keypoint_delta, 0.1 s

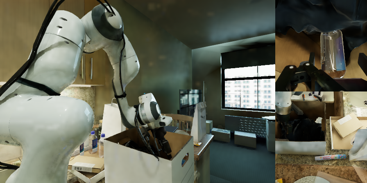R 154 343 712, 33 94 4, -15 1 99, 78. Camera 514, 0 0 100, 100 1 0

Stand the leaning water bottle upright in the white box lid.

R515525508512495497502498505
